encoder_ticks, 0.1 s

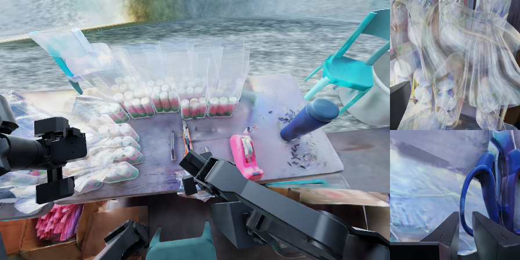R joints 47 75 41 -50 9 37, 165 -61 44, 18 -2 -98, 16 -98 5, 11. L joints 28 78 87 -86 2 108, 223 318 236, 21 8 -97, -96 -17 -22, 86. Camera 81 4 635, 44 -5 -89, -10 -99 0
2581,2904,2516,1485,2148,2467,11,2369,2936,3041,1068,2067,3278,86

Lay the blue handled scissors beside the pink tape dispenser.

2521,2969,2539,1480,2082,2422,20,2369,2936,3041,1068,2067,3278,86
